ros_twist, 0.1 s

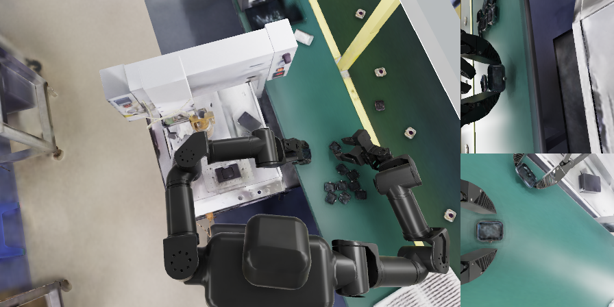R 430 -338 40, 39 42 -82, 73 -68 0, 55. L 398 -205 32, 8 -65 -76, 99 13 -1, 46. Camera 139 101 1267, 20 1 -98, 3 -100 -1

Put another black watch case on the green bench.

right_twist: {linear: {x: 0.000, y: 0.000, z: 0.000}, angular: {x: 0.00, y: 0.00, z: 0.00}}
right_gripper: {position: 0.056}
left_twist: {linear: {x: -0.005, y: -0.005, z: -0.019}, angular: {x: 0.00, y: 0.00, z: 0.00}}
left_gripper: {position: 0.000}
